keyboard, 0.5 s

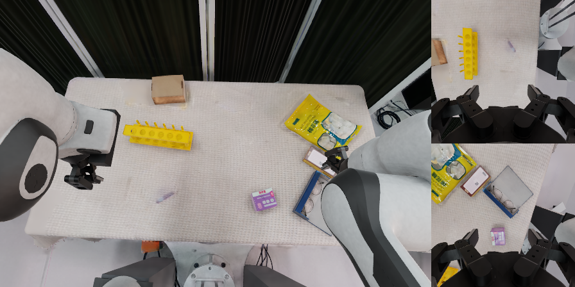R 293 591 115, 0 100 -1, 20 -1 -98, 85. L -233 523 160, 1 100 3, -6 4 -100, 85. Camera 834, 2 94 35, 100 -2 0

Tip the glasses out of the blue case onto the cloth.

R> d13 f59 w12 i1 q19 j1
